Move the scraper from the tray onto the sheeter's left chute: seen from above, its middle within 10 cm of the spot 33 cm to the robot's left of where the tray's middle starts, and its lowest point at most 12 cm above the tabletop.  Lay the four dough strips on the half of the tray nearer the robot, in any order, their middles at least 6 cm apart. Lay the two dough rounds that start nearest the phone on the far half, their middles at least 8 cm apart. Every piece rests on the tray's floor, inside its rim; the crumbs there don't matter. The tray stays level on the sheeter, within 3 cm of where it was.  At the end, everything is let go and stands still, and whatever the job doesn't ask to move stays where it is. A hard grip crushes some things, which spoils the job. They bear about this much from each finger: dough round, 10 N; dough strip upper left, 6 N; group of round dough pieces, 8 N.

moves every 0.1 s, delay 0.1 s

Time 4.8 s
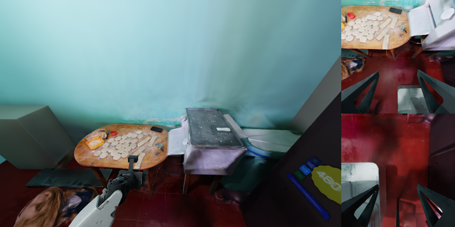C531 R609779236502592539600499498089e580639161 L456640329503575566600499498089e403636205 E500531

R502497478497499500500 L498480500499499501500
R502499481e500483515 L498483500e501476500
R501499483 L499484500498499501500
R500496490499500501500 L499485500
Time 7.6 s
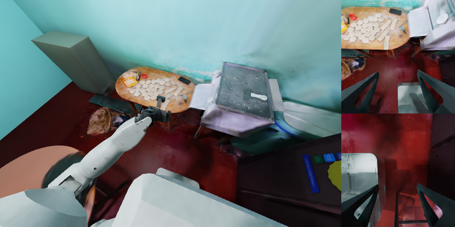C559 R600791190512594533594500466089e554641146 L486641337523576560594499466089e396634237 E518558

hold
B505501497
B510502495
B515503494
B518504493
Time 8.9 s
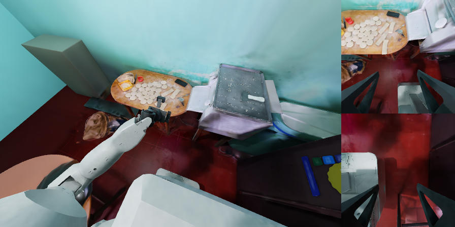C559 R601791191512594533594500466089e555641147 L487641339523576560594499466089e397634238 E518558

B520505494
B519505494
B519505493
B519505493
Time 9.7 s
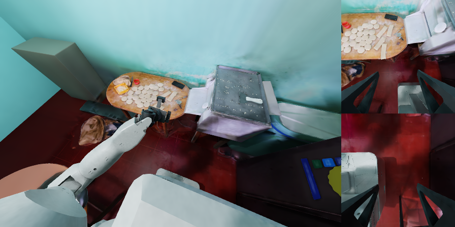C558 R601792191512594533594500466089e556642148 L488642339523576560594499465089e398635239 E518558

B520505493
B520505494
B520505493
B519505493
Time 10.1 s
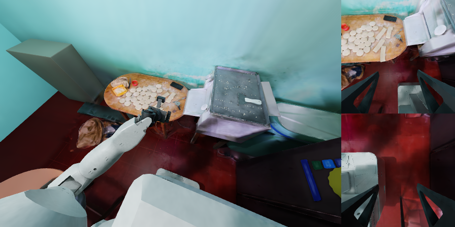C559 R601793190512594533594500465089e555644147 L489643339523576560594499465089e398636240 E518558

B519505493
B519505493
B519505493
B519505493
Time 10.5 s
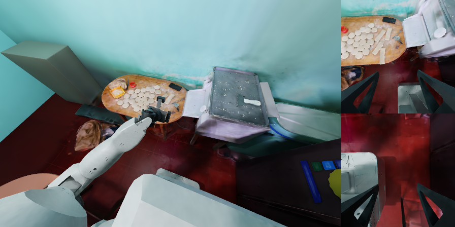C558 R600791195512594533594500465089e554641152 L488641344523576560594499465089e397634244 E518558

B519505493
B519506494
B519506493
B519506493
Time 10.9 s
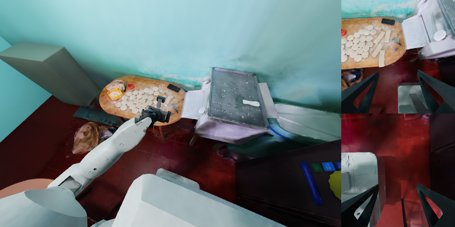C558 R597791193513594533594500465089e551642150 L486641342524576560593499464089e394634243 E518558

B520505493
B520505493
B520505494
B519505493
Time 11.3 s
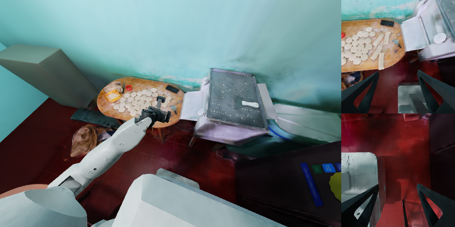C558 R601791193512594533594500467089e556641150 L486641340522576561594499466089e397634239 E518558

B519505493
B519505493
B519505493
B519505493
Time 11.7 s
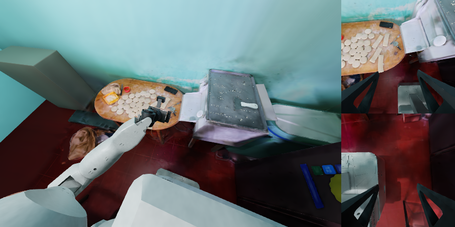C558 R602792189512594533594500467089e557643145 L487643336522576561594499467089e398635234 E518558

B519505493
B519505493
B519505494
B519505493
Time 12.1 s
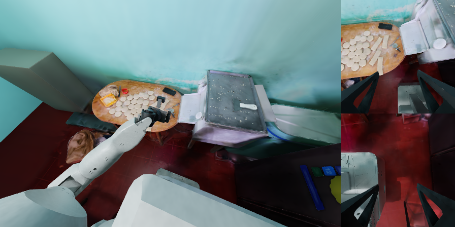C559 R603795191512594533594500467089e558645147 L488645338522576561594499466089e399638237 E518558

B519506493
B519506493
B519506493
B519505494
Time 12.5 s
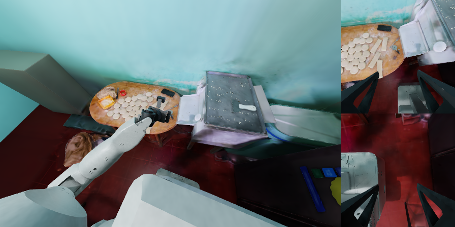C558 R604789196512594533594500466089e558640153 L489640344523576561594499466089e400632243 E518558

B519505493
B519505493
B520505493
B520505493
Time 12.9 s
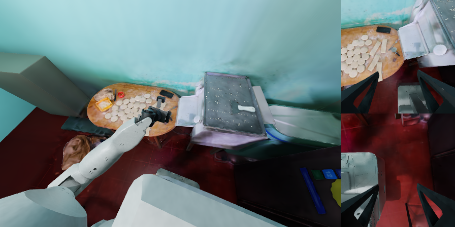C558 R601792192512594533594500466089e555642149 L487642340523576560594499466089e397634240 E518558

B520505493
B519505493
B519505494
B519505494
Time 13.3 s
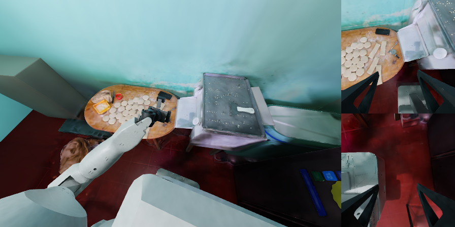C559 R598791184512594533594500466089e552642141 L484642332523576560594499466089e394634232 E518558

B519506493
B519506493
B519506493
B519505493
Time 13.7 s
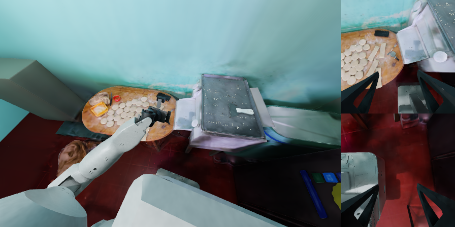C558 R601793192512594533594500466089e556644148 L487643339523576561594499466089e398636239 E518558

B519505493
B519505493
B519505493
B519505494
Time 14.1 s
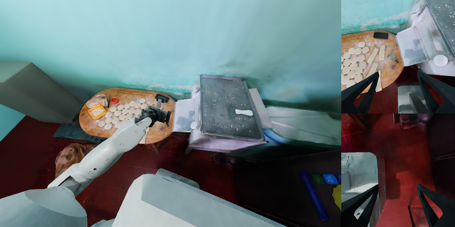C558 R603789193512594533594500466089e557640150 L489640341523576560594499466089e399632240 E518558

B519505494
B519505493
B519505493
B519505493
